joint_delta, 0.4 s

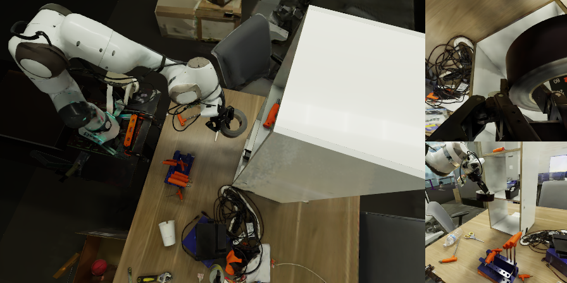R joints 47 11 -37 -121 -22 147 65, 640 87 374, 36 -24 -90, 58 81 2, 29. Camera 681 -255 1271, -8 29 -95, 96 27 0

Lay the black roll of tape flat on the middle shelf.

R506517492523477488502471
